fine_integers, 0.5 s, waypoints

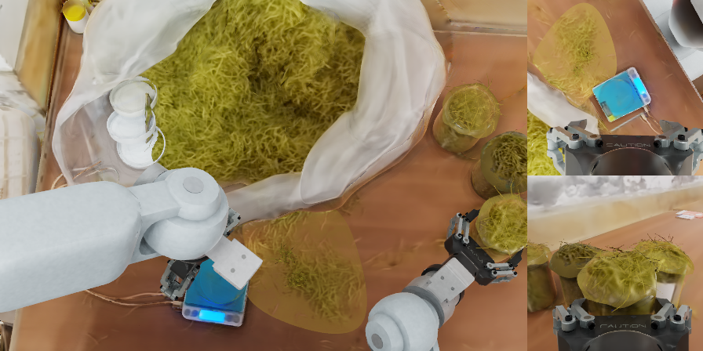R 432 -394 95, 64 -63 -44, -70 -72 0, 85. L 310 78 210, 0 0 -100, -86 52 0, 101. Camera 133 -27 1250, 29 3 -96, 10 -100 0
43209,-39351,9497,21947,-8924,13701,8463,31014,7758,20991,-15413,27314,13,10100

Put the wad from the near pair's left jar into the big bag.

40363,-31186,11665,25471,-2833,16009,7372,30809,7645,20991,-14727,27733,-17,10100
